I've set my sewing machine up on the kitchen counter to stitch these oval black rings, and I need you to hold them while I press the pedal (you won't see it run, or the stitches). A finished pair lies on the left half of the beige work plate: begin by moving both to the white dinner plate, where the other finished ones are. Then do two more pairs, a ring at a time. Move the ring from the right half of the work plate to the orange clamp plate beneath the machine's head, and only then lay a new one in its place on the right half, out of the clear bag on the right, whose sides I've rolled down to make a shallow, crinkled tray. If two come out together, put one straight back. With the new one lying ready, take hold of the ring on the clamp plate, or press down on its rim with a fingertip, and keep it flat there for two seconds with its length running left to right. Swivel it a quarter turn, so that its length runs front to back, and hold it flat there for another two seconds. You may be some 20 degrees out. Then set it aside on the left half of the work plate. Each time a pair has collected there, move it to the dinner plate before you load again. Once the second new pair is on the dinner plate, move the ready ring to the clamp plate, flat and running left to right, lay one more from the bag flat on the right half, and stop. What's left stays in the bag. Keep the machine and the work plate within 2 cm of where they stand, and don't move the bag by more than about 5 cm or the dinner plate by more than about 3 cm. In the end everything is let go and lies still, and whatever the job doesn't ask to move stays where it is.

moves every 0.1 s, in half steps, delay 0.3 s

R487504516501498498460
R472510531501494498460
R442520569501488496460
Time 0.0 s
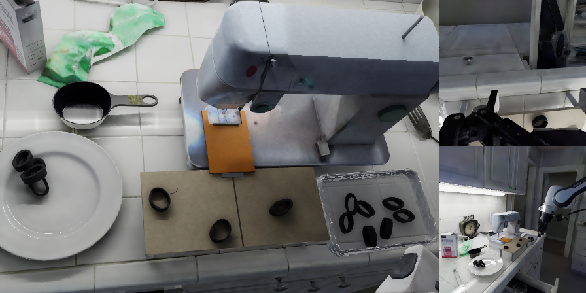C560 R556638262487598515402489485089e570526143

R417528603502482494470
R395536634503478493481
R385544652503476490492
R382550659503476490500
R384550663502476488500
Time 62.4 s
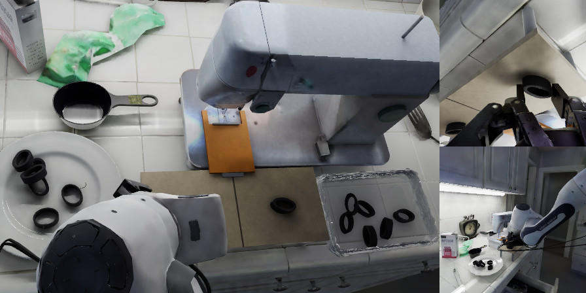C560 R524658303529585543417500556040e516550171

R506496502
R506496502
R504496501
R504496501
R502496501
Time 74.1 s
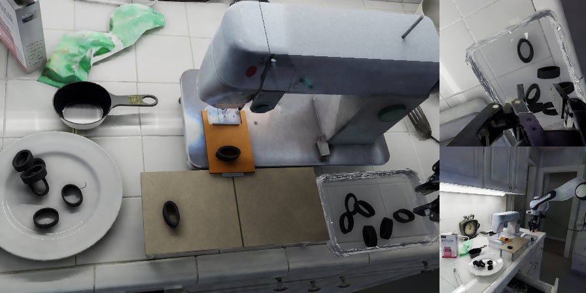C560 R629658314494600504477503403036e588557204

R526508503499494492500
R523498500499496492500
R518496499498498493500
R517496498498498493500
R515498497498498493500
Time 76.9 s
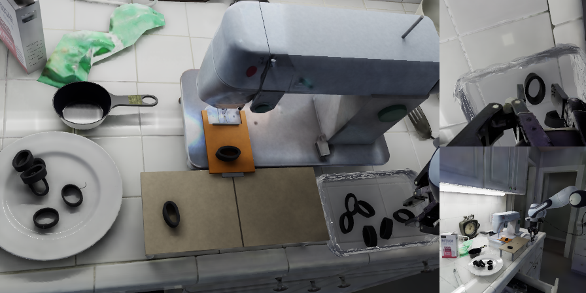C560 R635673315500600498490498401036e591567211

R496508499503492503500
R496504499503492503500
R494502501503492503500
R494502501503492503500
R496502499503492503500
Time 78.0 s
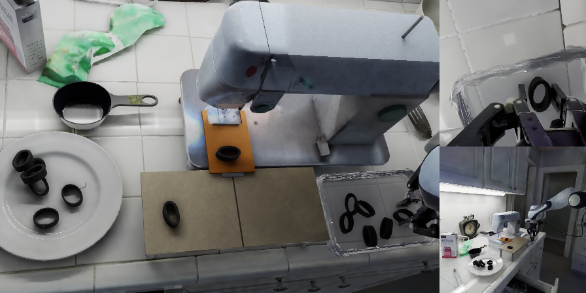C560 R635677316500600499494499400029e591569212

R496476492499502502476
R497450495
R495426496
R495416493
R493416492
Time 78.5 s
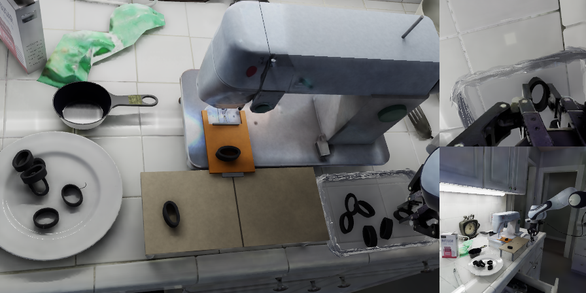C560 R635677315500600500494500400023e592568211

R493440492
R495466493
R495484493
R497494495
R497494495
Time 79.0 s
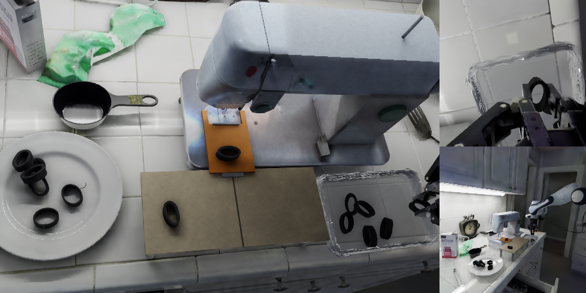C560 R635665316500600501494501400023e591564208

R497494495
R498494499
R500492500
R500492503
R502494504
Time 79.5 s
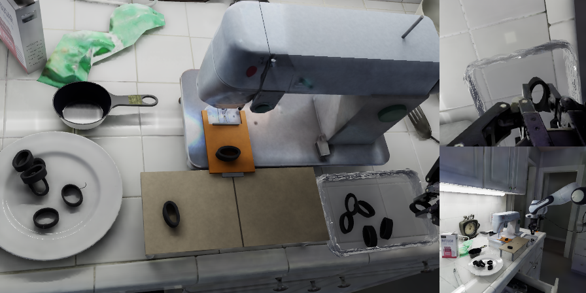C560 R635664315500600500494500400023e591563208

R502496504
hold
hold
hold
R500504500
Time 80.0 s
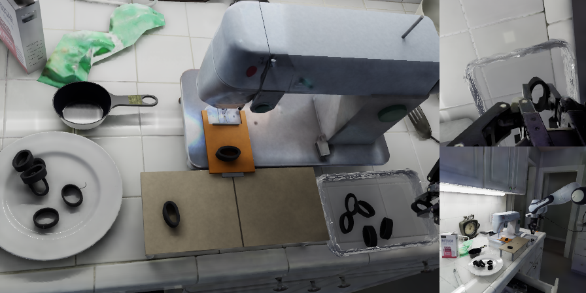C560 R635663315499600499494499400023e591563208

R500504500
R500504500
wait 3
R490484500
R480464499502502501490
R442432492502504504490
R407404484502506507490
R361414468502508510490
R330438450501508511490
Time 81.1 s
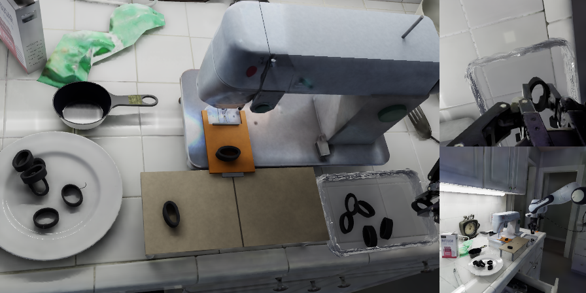C560 R634662315499600500493500400023e590562207

R311470438500510513490
R307490434501510511490
R310500449502512510490
R314502463505512509490
R328502477505510509490
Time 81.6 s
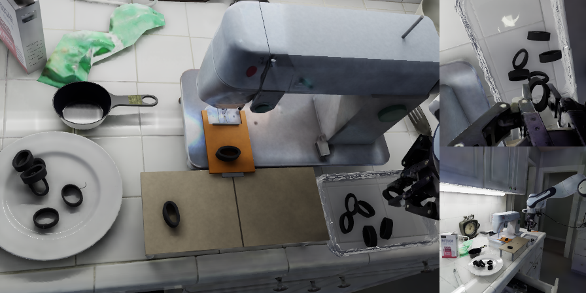C560 R612650314494600500488499401023e583553202

R341504487505510509490
R384512491505508507490
R423520494506508505490
R462524493506506502490
R487522494506504502490
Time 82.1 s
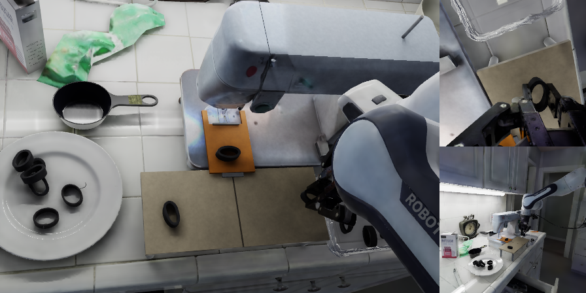C560 R574652309488599500482498402023e573546197

R495516496506502502490
R498512499
R497506500
R499504502
hold
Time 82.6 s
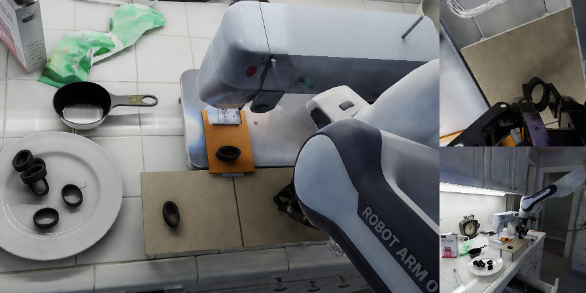C560 R567656309487599500480498402023e571546197

hold
R499506502
R499510502
R498510499
R500510500
R500508500502500501514
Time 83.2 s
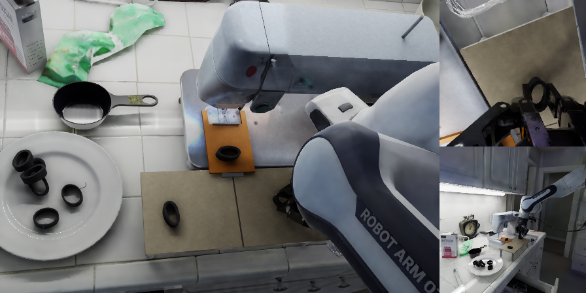C560 R567656309487599501480499402023e571546197

R499506502502500501513
R499504502502500501514
R500504503503500503506
hold
hold
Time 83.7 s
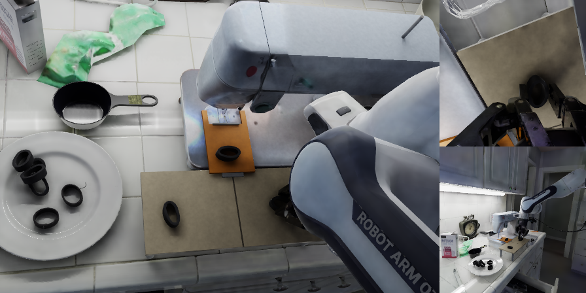C560 R566658308487599501480499402033e571546197

hold
hold
hold
hold
hold
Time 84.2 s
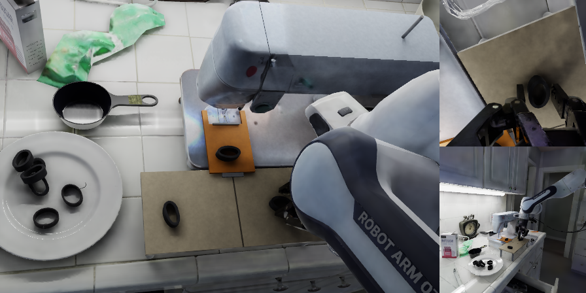C560 R567658309486599502478499402036e571546197

hold
hold
hold
hold
R498478499
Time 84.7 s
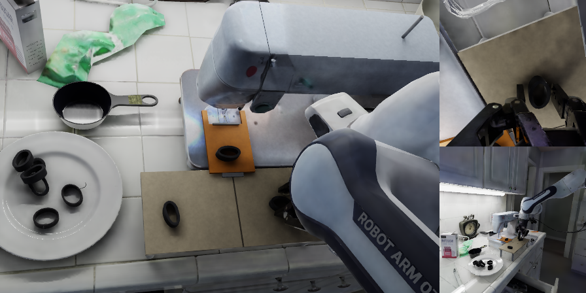C560 R566658309486599503479500402036e571546197

R498458499
R489450507502510504515
R478446511505518509515
R455456528509540520512
R434468544513558528500
R419480553516570534500
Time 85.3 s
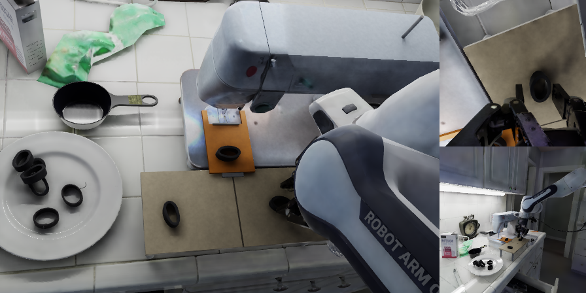C560 R566655310484599505478501402044e571545196

R410488554518576535500
R412494552518576535500
R416498550517574537500
R433504541511556527500
R451510535506540521500
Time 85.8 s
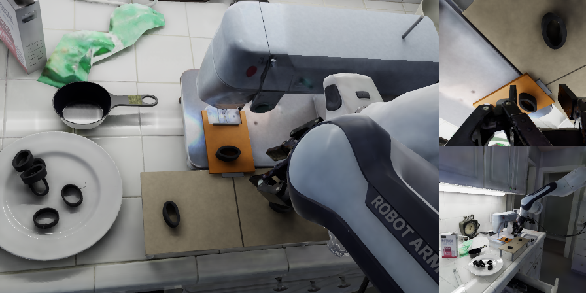C560 R554650320470592525445505416051e570544195

R472514529501524511500
R483514525499516507500
R488510518499510504500
R486504517499506504500
R483500515499506504500
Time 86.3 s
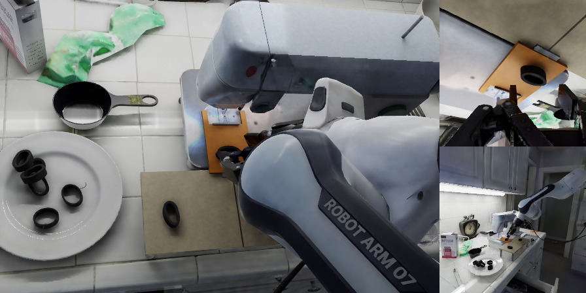C560 R545651327467585541424502435051e568545196

R483500515497504503500
R483500515
R483500515
R484500513
R490502510
